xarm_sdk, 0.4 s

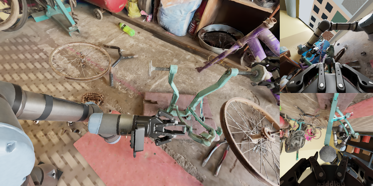R 594 -286 405, -26 97 0, -95 -25 -19, 76. L 347 -80 303, 26 -97 0, -65 -17 -74, 31. Camera 152 4 751, 54 19 -82, 33 -94 -1
right.set_servo_cartesian([594.0, -286.4, 405.5, -88.6, 79.3, 16.4])
right.set_gripper_position(736)
left.set_servo_cartesian([347.1, -79.9, 303.0, -90.2, -42.1, -164.7])
left.set_gripper_position(298)

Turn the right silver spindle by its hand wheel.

right.set_servo_cartesian([594.3, -286.4, 405.3, -89.5, 56.3, 15.5])
right.set_gripper_position(346)
left.set_servo_cartesian([348.3, -79.9, 302.2, -90.1, -54.0, -164.7])
left.set_gripper_position(443)
